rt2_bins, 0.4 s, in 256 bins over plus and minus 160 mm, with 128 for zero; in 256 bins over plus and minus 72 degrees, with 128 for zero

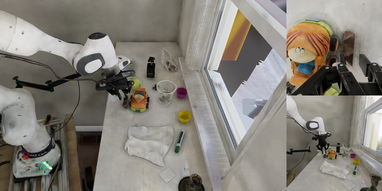R 424 78 42, 21 -8 -97, -91 36 -23, 31. Camera 300 -603 742, 22 67 -71, 95 -32 0

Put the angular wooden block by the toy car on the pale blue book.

0 130 128 120 128 128 128 166
